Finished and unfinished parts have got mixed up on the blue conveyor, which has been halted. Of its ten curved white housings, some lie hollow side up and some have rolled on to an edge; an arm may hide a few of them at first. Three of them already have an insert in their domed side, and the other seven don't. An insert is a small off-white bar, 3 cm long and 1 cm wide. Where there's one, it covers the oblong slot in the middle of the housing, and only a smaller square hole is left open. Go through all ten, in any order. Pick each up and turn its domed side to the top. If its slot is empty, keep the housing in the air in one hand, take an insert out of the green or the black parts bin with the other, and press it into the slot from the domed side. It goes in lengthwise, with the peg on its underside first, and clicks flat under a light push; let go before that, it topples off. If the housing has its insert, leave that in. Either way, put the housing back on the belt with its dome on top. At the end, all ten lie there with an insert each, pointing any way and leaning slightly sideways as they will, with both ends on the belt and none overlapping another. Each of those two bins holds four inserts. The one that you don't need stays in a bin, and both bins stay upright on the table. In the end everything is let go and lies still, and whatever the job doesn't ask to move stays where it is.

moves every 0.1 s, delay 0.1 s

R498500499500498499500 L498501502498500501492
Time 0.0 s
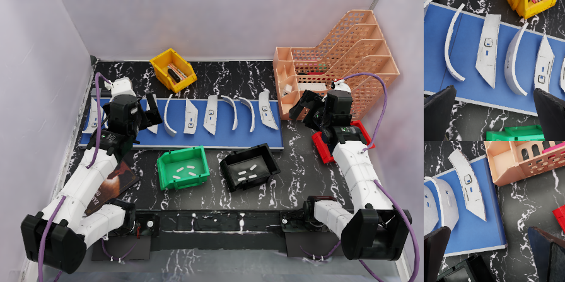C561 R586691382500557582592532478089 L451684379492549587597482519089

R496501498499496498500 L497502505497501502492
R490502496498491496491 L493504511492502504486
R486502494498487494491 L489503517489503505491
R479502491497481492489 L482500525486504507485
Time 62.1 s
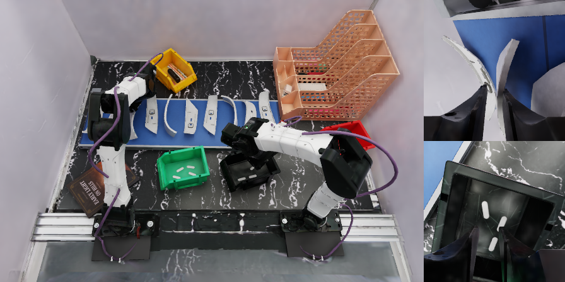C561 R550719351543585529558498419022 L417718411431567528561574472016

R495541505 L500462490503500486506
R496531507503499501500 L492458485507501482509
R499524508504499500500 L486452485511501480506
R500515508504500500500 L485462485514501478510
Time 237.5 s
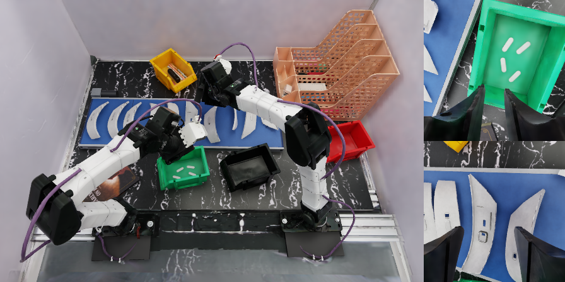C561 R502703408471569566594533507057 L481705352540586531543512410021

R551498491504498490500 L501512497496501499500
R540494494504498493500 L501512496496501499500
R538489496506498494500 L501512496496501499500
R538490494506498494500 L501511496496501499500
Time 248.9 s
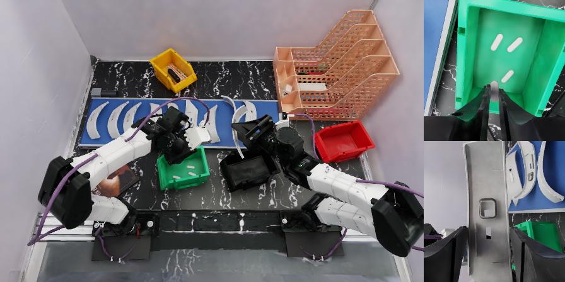C561 R526688366442520579527596495047 L482712350535592518538503408008

R497431482510507540490 L497485504504500500492
R499431482509507541490 L497485504504500499492
R503431482508507542490 L498486505504500499492
R504431481507507542490 L498492504
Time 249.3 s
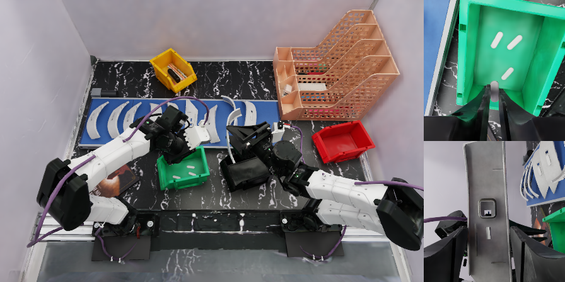C561 R520679359439504579501600495047 L482710350536591519538505408008

R506434480505506542490 L498498502
R509436481503506541490 L499502500
R515445488503506534490 L499502500
R518448490503506532490
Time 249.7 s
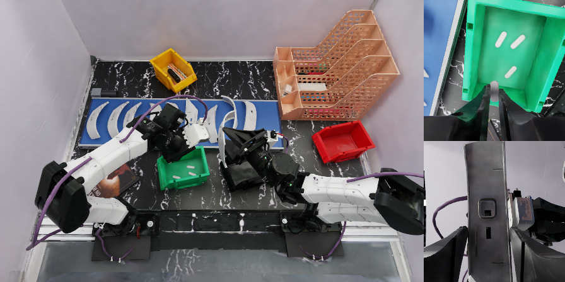C561 R515668351440488579474596495047 L481708351536591521538506408008

R519451492502506531490
R515455489502504529490
R515459491502503526490
R518459493502504525490
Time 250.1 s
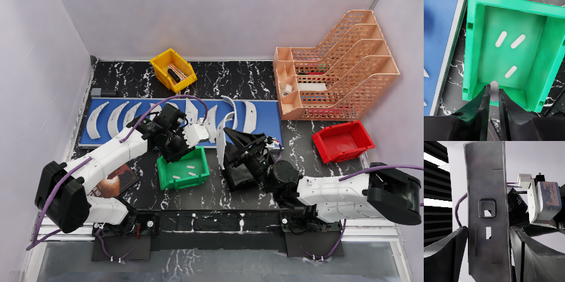C561 R514663348444480580460591494048 L481708351536591521538506408008

R519459494501504524490
R517461493501503523490
R517462494501503522490
R516464495501503520490
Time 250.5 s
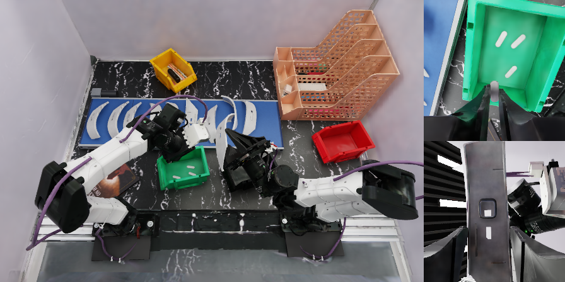C561 R514660345446476581450586493048 L481708351536591521538506408008

R516464495501502520490
R516463495501502521490
R515466497501502519490
R515469499501502516490
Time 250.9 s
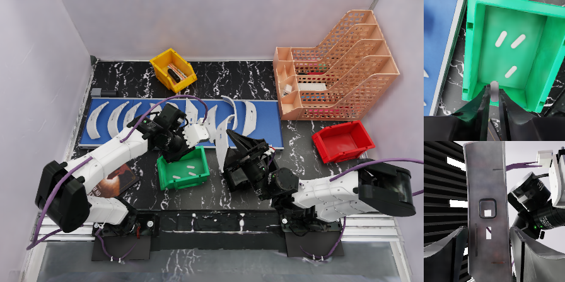C561 R514658343448473581443582491048 L481709351536591521538506408008

R516470500502503515490
R516470500502503514490
R516471500502503513490
R515472500502502512490
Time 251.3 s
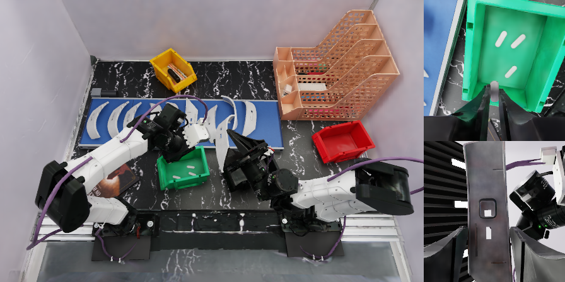C561 R515657343449472582441580491048 L481709351536591521538506408008

R514475500502502511490
R512480499502501509490
R508487499502501506490
R503495500
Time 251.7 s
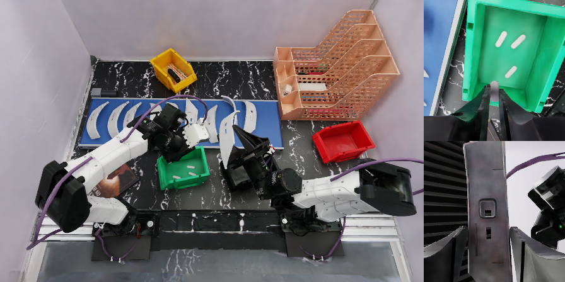C561 R518651343454466582433574493048 L481709351536591521538506408008

hold
hold
R498503501
R497504501
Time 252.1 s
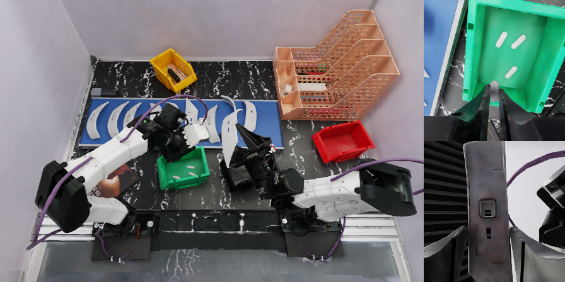C561 R519649343455464582431572494048 L481709351536591521538506408008

R497504501
R497503501
R498503500
R498502500
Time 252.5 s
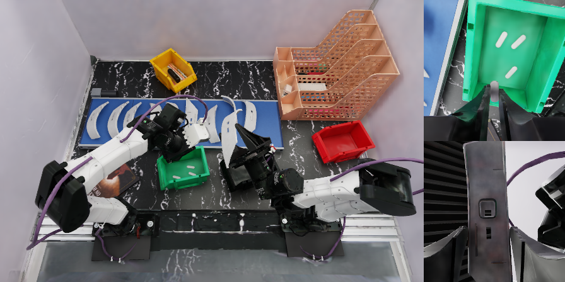C561 R519649343455464582431572494048 L481709351536591521538506408008

R498502500
R498502500
R498502500 L502497499499498499492
R498502499 L503493498498496498492
L507484497496491496492
L511474495494487493492
L515461494492483490492
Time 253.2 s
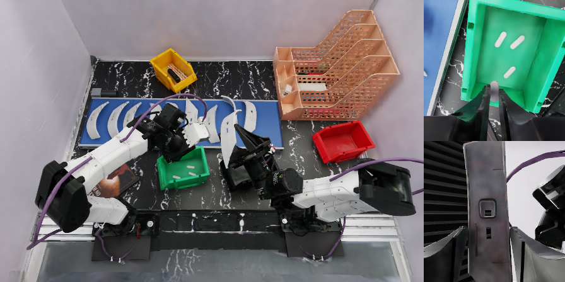C561 R518650343455465582432573494048 L481707351536591521542504409008

L518454490490480487492
L519452486488478486492
L519452482486478486492
L518452481485477485492
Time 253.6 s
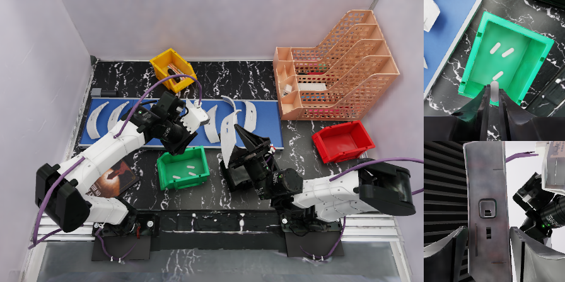C561 R518650343455465582432573494048 L486695352541588525559495419008

L518451481485477485492
L518452481484477485492
L517452481484477485492
L517453481484478485492
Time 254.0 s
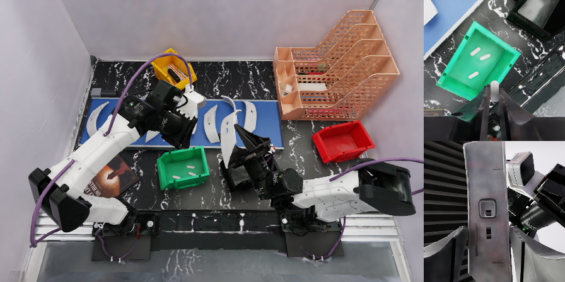C561 R518650343455465582432573494048 L491681350548584527573479436008

L516454482484478485492
L516454482484478484492
L515453483484478484492
L515452483484478484492
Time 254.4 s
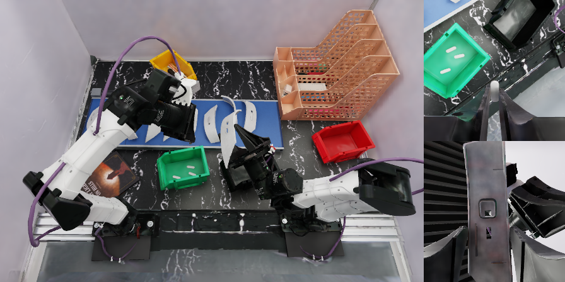C561 R518650343455465582432573494048 L495667347554579529581461456008

L514452484484479484492
L514452485483479484492
L512453485483479484492
L513457486484480484492
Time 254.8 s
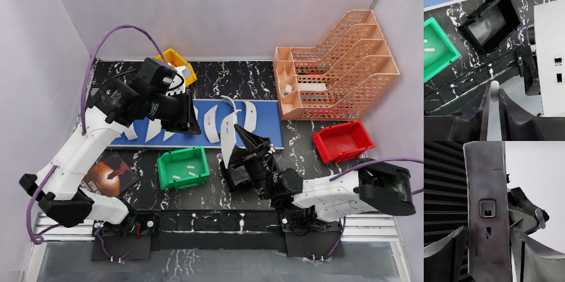C561 R518650343454465582432573494048 L499653345559574533581445479008

L513460485485481485492
L515472487487484487492
L516482490489486490492
L512492494492490494492
